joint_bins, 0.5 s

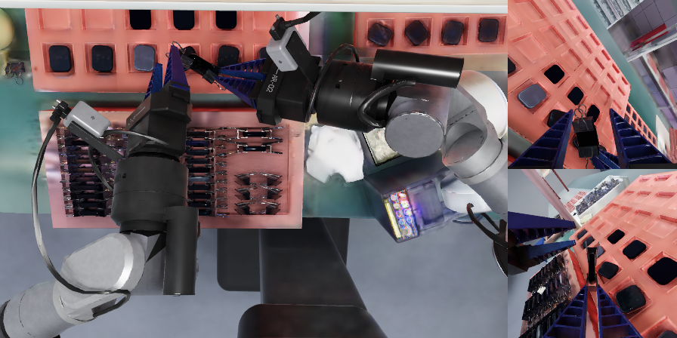R joints -42 -28 46 -89 -92 37 -112, 376 141 189, 16 93 -34, 78 -33 -53, 14. L joints -3 52 -30 -146 -12 73 -26, 393 218 231, 87 4 -50, 42 -59 69, 50. Camera 368 92 788, -22 0 -97, 1 -100 0

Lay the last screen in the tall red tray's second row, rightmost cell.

126 139 127 140 128 118 142 0 133 112 117 131 104 128 123 123
